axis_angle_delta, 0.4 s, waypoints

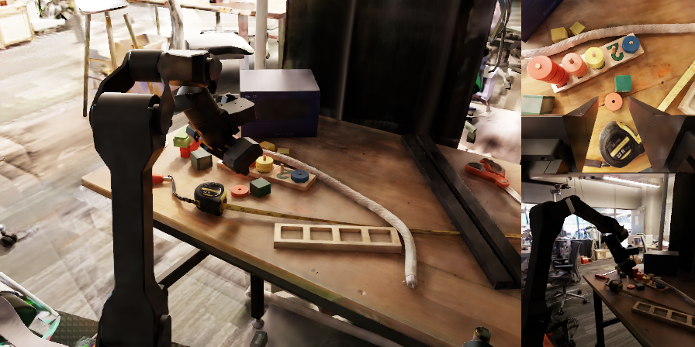R 419 85 62, 42 -23 -88, -47 -88 1, 42. Camera -299 -334 519, 77 40 -50, 46 -89 0

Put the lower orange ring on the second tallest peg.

position: -0.4 -0.1 -4.5; rotation: -0.20 -0.98 -0.08 0.1; gripper: 4.3
